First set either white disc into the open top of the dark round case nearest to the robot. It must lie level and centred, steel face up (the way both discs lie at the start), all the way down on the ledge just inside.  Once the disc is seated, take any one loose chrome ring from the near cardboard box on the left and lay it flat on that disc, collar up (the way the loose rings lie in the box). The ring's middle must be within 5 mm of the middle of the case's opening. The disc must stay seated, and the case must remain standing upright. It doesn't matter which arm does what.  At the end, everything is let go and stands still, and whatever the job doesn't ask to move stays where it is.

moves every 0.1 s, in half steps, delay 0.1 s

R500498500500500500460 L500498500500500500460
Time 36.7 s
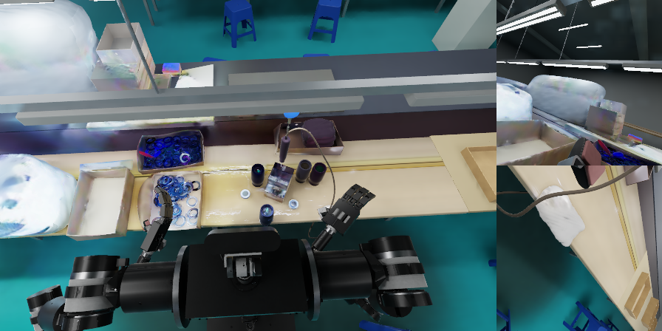C560 R609805363496537593600502503117e617797257 L369801355494559580505581441122e318771242

R500496500500500500460 L500498500500500500460
hold
Le509504484
Le509504484
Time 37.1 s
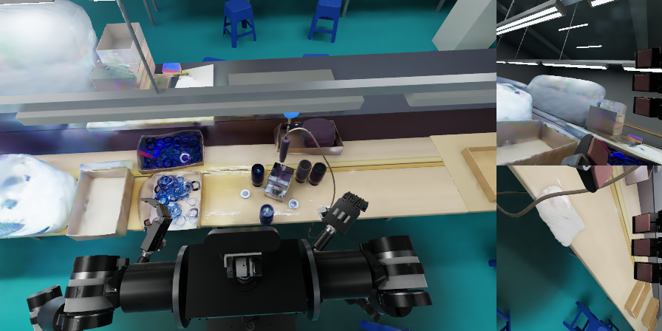C560 R609805363496537593600502503077e617797257 L369801355494559580505581441082e318771242

hold
hold
hold
hold
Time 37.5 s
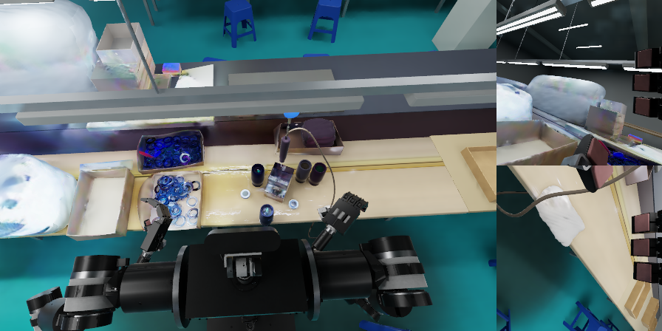C560 R609805363496537593600502503077e617797257 L369801355494559580505581441082e319771240

hold
hold
R494502508502496498500e498500500
R476504531506488494500e496502504
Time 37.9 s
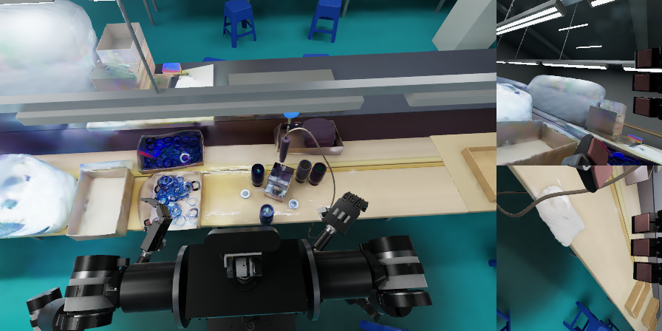C560 R609805364495536593600501505077e617797257 L369801355494559580505581441082e319771240

R453510558509478488500e490502507
R428524574509466484500e486504509
R406548577505456484500e484504507
R388576572499450484500e482504509
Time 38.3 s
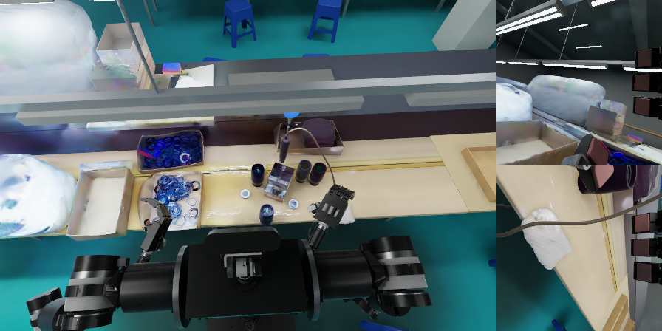C560 R592811379473531591595491531077e614798259 L369801355494559580505581441082e319771240

R381604556489448485500e479504511
R384626532481448487500e481502511
R397636511476454491500e483502511
R418632492474462493500e484502509
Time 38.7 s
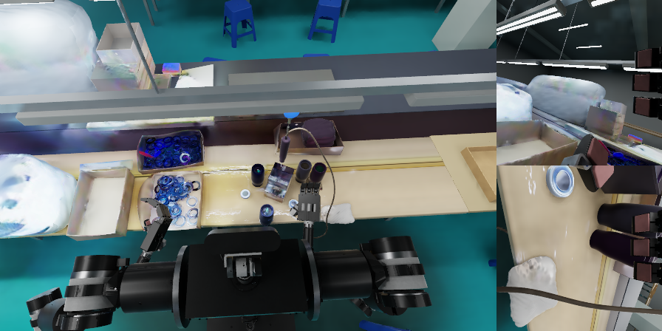C560 R566838387444545569574490567077e610798261 L369801355494559580505581441082e319771240

R443606483476472495500e488502505
R471564486484486497500e494500504
R492520496496496500500e498500502
hold
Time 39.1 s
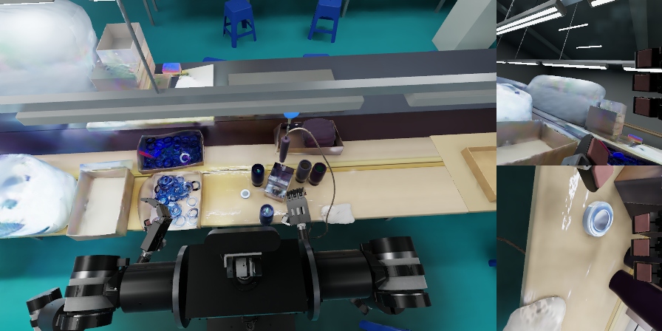C560 R558853385436553555564497577077e608799262 L369801355494559580505581441082e319771240

hold
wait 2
R504508508500502500500
R509516516500506500500
R509514514
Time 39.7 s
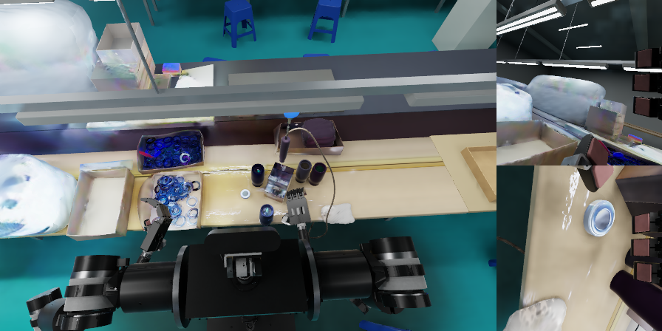C560 R559854386437553556565497576077e607799263 L369801355494559580505581441082e319771240

R509514514500506500500
R511518517500508500500
R505512512
R505514512500502500500
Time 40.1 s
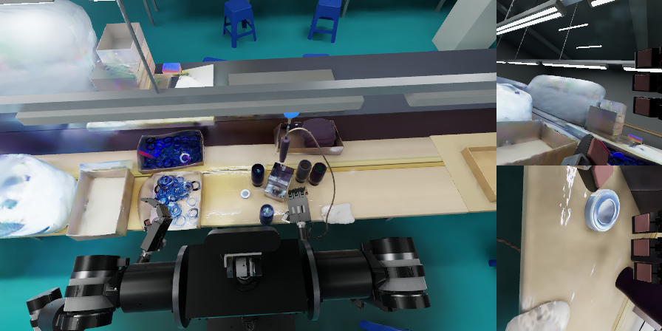C560 R561858389439553559569497573077e604799268 L369801355494559580505581441082e319771240

R507520512500504500500
R504520508
R502520506
R502518504
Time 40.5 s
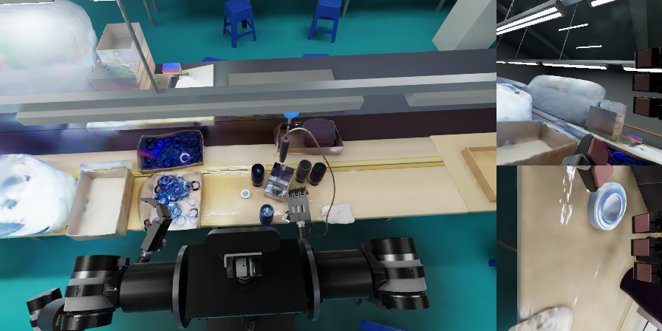C560 R562862391440553560570497571077e603800271 L369801355494559580505581441082e319771240

R502514502
R500508500500502500470
R500502500500502500470
hold
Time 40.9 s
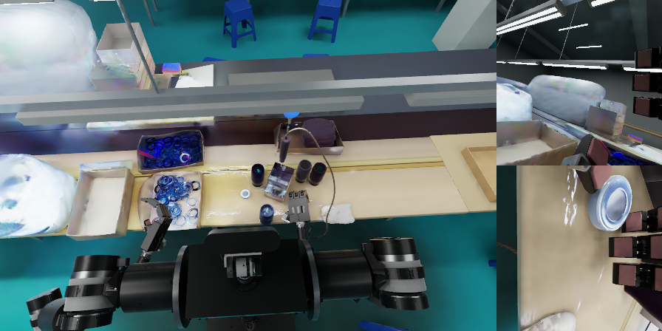C560 R562864391441553561570497571047e602800273 L369801355494559580505581441082e319771240

hold
hold
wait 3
R500480500
R500462500
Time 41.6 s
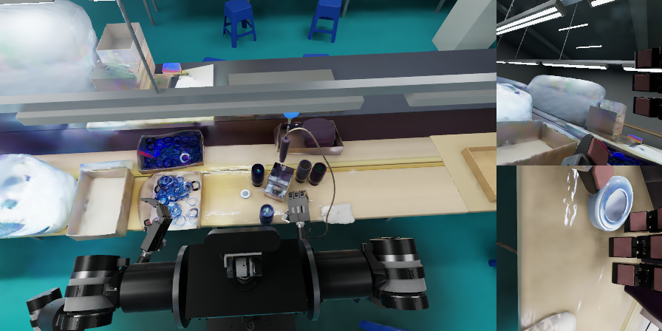C560 R562862392441553561570497571047e602800271 L369801355494559580505581441082e319771240

R500450498
R498440496500498500500
R489434479500490500500
R480432467500484502500
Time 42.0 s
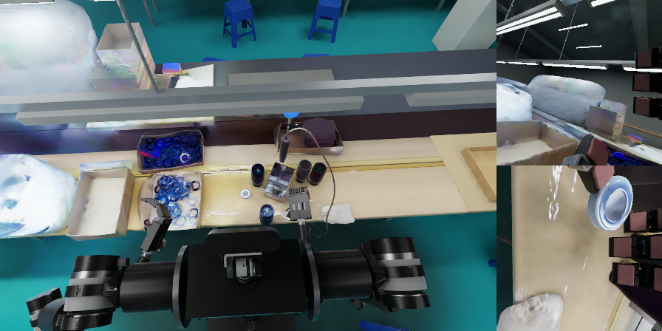C560 R561849390439554558567497574047e606799263 L369801355494559580505581441082e319771240

R474436455500478502500
R469438446500474500500
R469438444500474500500
R467438444500474500500
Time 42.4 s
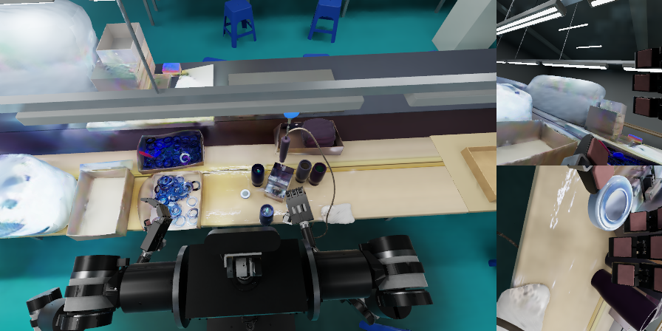C560 R554836381430553547554497584047e613796253 L369801355494559580505581441082e319771240

R467440442500472500500
R465438444500472500500
R465438444500472500500
R463436442500472500500
